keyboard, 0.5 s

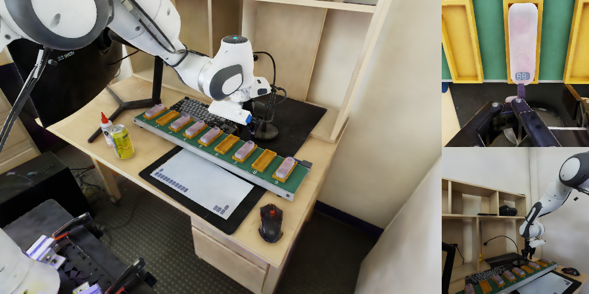R 85 532 718, 15 98 13, -79 4 61, 46. Camera 632, -1 64 77, 100 1 0

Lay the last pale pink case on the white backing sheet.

> d41 r1 s41 k3 j2
